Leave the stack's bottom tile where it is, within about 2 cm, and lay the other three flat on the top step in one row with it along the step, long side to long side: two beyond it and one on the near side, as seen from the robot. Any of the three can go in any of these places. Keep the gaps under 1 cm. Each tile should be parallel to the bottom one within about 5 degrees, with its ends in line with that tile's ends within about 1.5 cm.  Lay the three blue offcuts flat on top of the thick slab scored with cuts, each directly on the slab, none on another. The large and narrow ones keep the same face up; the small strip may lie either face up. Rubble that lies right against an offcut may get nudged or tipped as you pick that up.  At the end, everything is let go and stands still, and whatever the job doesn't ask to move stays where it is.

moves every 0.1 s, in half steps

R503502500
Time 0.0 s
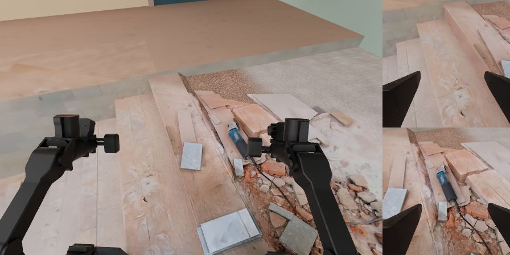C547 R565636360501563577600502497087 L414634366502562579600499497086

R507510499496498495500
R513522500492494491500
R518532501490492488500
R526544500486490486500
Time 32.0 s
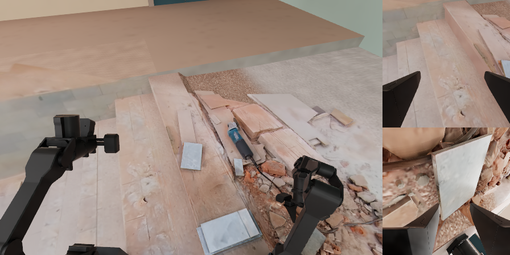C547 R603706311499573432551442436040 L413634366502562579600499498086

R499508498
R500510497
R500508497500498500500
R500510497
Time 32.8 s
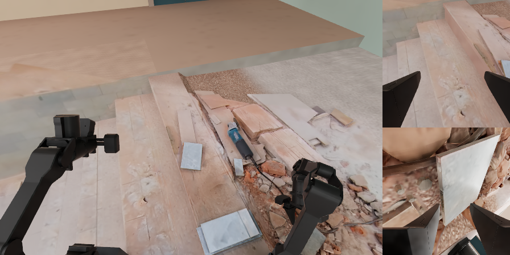C547 R603709310499573432551442437040 L413634366502562579600499498086

R505508496
R503508497
R502508496
R503506497
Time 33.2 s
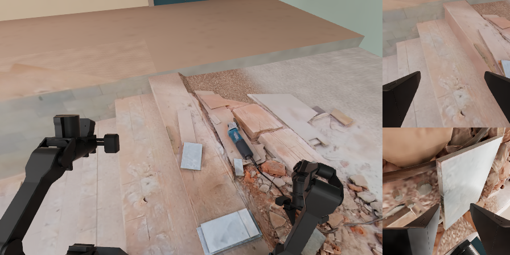C547 R604711309499573432551442437040 L413634366502562579600499498086

R503506495
R505506493
R505506493
R503504495
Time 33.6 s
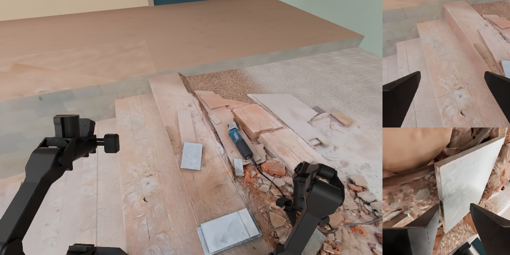C547 R605712308499573432551442437040 L413634366502562579600499498086

R502504496
R505504496
R505506493
R503506495
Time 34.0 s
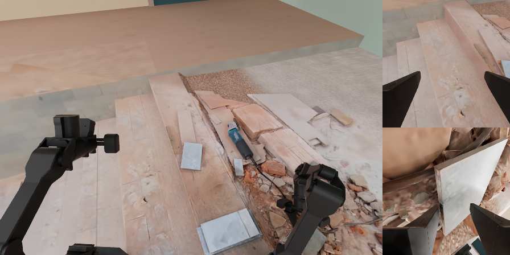C547 R605713307499574432551442437040 L413634366502562579600499498086

R505506496
R503506495
R505506493
R502504496
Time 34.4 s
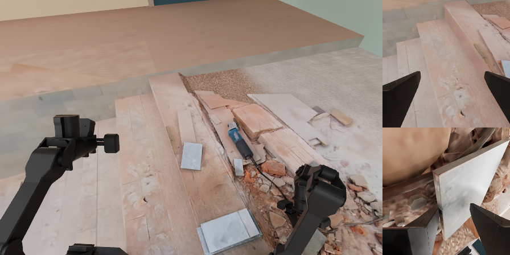C547 R606714307499574432551442437040 L413634366502562579600499498086

R502504496
R505504496
R503504497
hold
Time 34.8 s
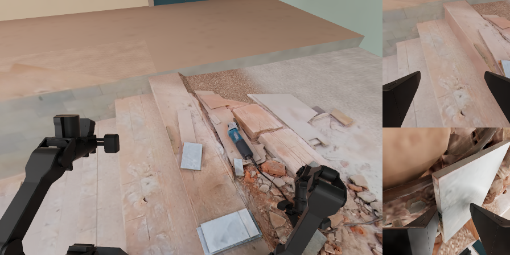C547 R607715306499573432552442437040 L413634366502562579600499498086

hold
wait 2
R502500499500500500495
R502500499500500500495
R500500500500500500490
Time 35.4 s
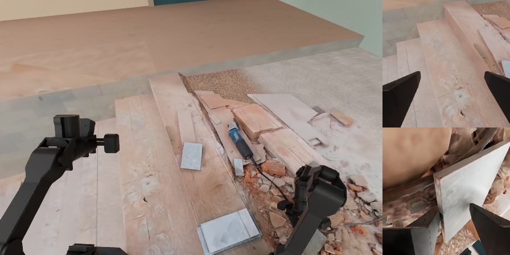C547 R606715306499574432552442437037 L413634366502562579600499498086

R500500500500500500495
R500498497500500500490
R500500497500500500490
R500500500500500500495
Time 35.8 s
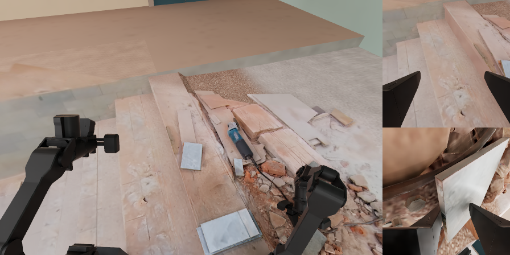C547 R606715306499574432552442437032 L413634366502562579600499498086

R500500500500500500490
R502502499500500500495
R502502499500500500495
R501494502500500500495
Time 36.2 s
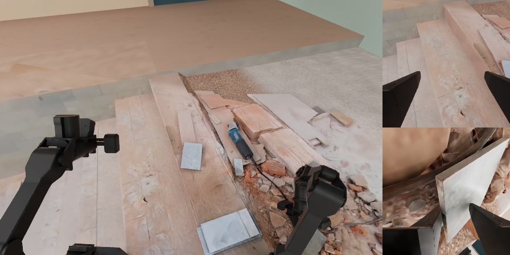C547 R606715306499573432552442437031 L413634366502562579600499498086

R501488502500500500505
R501482502
R500476500
R500472500500500500505
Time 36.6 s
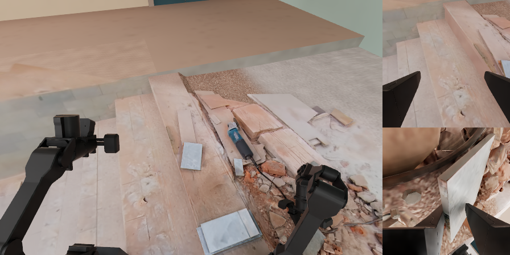C547 R606711306499574432552442437025 L413634366502562579600499498086

R500468497500500500505
R503464497500500500505
R503464495500500500505
R508464491500500500505
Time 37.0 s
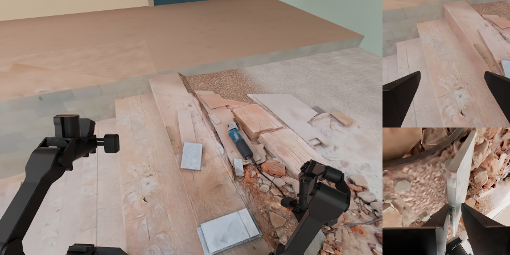C547 R607705305499574432552442437015 L413634366502562579600499498086

R515464483500500500505
R519460479502500499505
R518460478
R508444491503500497495
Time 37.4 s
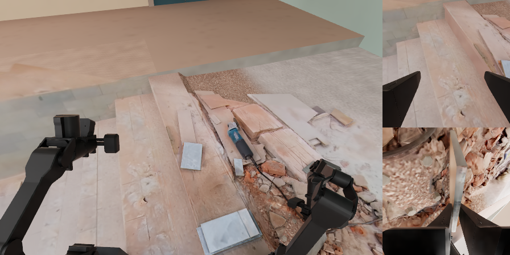C547 R610698302499574433551442436009 L413634366502562579600499498086

R497428503505500496495
R492434512515500490495
R491444518523500484500
R491452520526500481500
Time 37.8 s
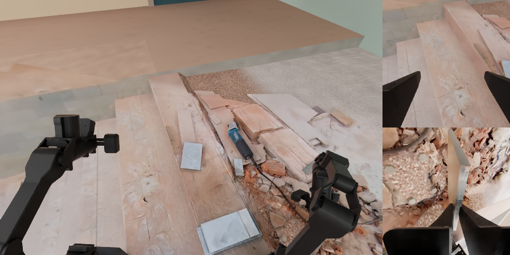C547 R609685305505581441547446430005 L413634366502562579600499498086

R491450520526500481505
R493448523527500483500
R493448529529500485500
R494448531529500485500
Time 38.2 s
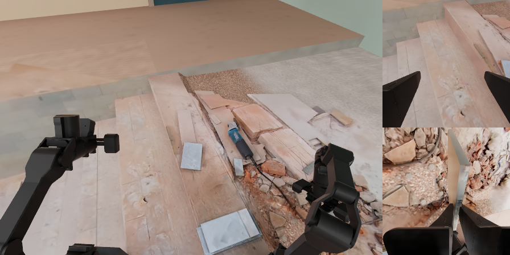C547 R608676309514588455542454422005 L413634366502562579600499498086

R493448529529498485500
R496448534527498486500
R500448536527500489500
R503450536527500489500
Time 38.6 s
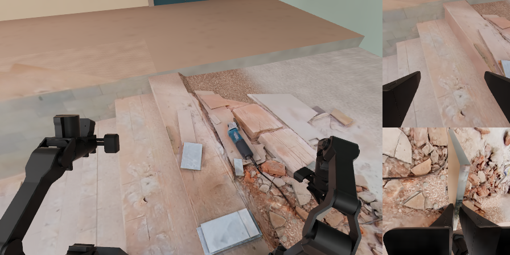C547 R608665317524594474538467414005 L413634366502562579600499498086

R502450534527500489500
R499468521515500493500
R499488508
hold
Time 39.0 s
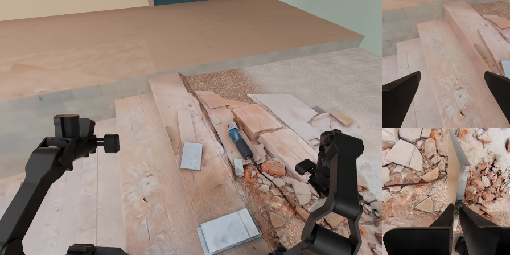C547 R608660320527595482537473411005 L413634366502562579600499498086

hold
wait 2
R500500500502498499490
hold
hold
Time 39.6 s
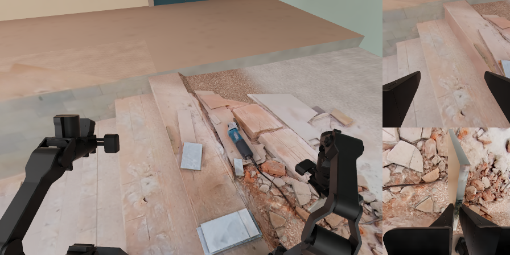C547 R608660320528595483537473411005 L413634366502562579600499498086

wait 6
R501500502
R502502506501496502496
R506504513501492502496
R508506522501486502496
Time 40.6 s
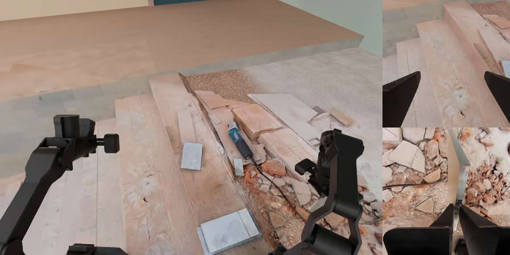C547 R608660321528595484540474412005 L413634366502562579600499498086

R510506528501482502496
R512506534501476502496
R514508540503474503496
R514512546503470503496
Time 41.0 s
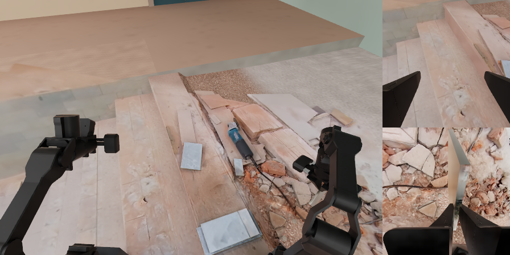C547 R611662329528595490555476420005 L413634366502562579600499498086

R516512551503466503496
R520512556503462500496
R521514561503458500496
R520516566503456497496
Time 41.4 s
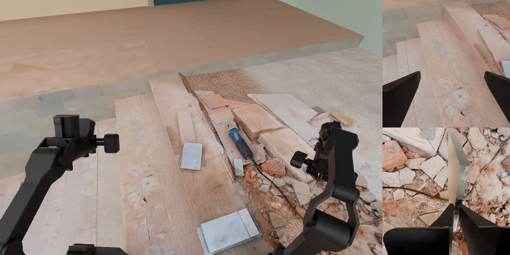C547 R614665340529596500575478438005 L413634366502562579600499498086

R520516569503452497496
R521516571503450497496
R522514572503450495496
R522516575504448492496
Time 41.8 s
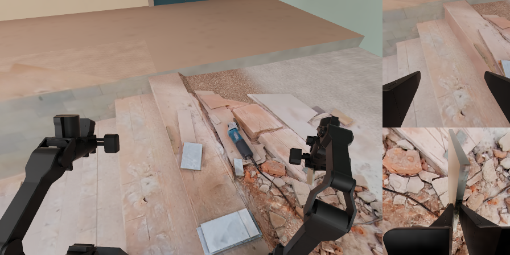C547 R619668354529595512591477466005 L413634366502562579600499498086

R522516578504446489496
R523516579504444489496
R523516579504444486496
R520514579505444483496
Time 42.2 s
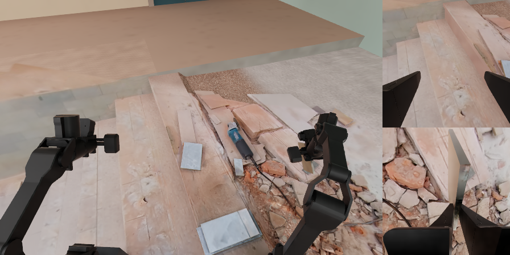C547 R623672369528592526595470502005 L413634366502562579600499498086

R520514576505446481496
R519514577504446479496
R519514575504446476496
R516512574504446473496
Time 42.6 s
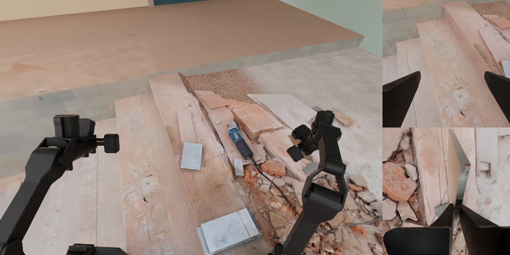C547 R626676382528588538585459532005 L413634366502562579600499498086

R514514571503448475496
R514510568504450473496
R513510567504452473496
R512510562505454471496
